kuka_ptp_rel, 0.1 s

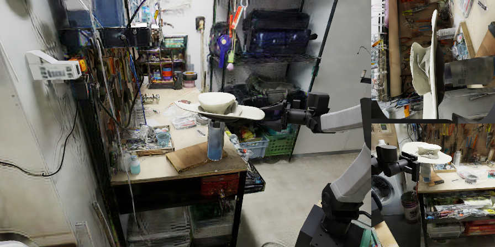R joints -49 74 39 26 -65 89, 319 -100 252, 96 29 -7, -10 11 -99, 53. Camera 13 612 591, 64 -63 -45, -71 -70 -2

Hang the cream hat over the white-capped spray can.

PTP_REL {A1 -1.70, A2 -0.68, A3 -0.30, A4 -1.00, A5 -1.74, A6 -0.67}
GRIP(54.0)
